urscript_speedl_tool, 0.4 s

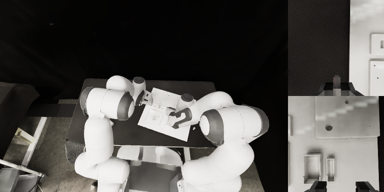R 257 1056 523, 1 100 -2, 93 -2 -37, 36. L -25 1059 669, 1 100 2, 95 0 -33, 9. Camera 1152, 1 82 57, 100 -1 0

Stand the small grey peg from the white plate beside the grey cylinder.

speedl(in_tool([0.013, 0.111, 0.016, 0.00, 0.00, 0.01]), a=5) # right
rq_move(136) # right
speedl(in_tool([0.047, 0.099, 0.005, 0.00, 0.00, 0.00]), a=5) # left
rq_move(255) # left
